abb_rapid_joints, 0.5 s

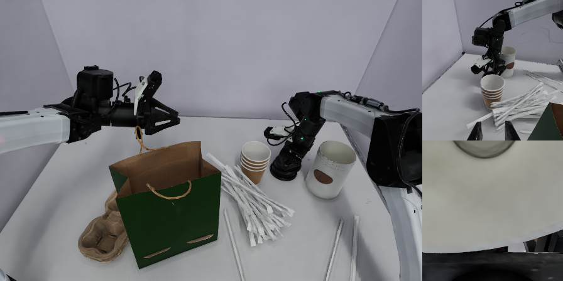R joints 15 135 117 -63 -5 -40, 473 -253 62, 11 13 -99, -83 55 -2, 77. L joints -22 95 70 7 52 15, 375 102 289, 23 -95 -21, -97 -24 0, 22. Camera -149 14 676, 75 -1 -66, 2 -100 3
T_ROB_R: MoveAbsJ [15.0,135.0,116.7,-63.1,-5.3,-40.3], vmax, fine, tool0;
T_ROB_R: g_MoveTo 76.6;
T_ROB_L: MoveAbsJ [-22.0,95.3,69.7,6.7,52.3,14.7], vmax, fine, tool0;
T_ROB_L: g_MoveTo 21.8;

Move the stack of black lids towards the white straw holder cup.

T_ROB_R: MoveAbsJ [15.5,138.0,117.8,-65.2,-3.5,-38.4], vmax, fine, tool0;
T_ROB_R: g_MoveTo 87.3;
T_ROB_L: g_MoveTo 22.4;
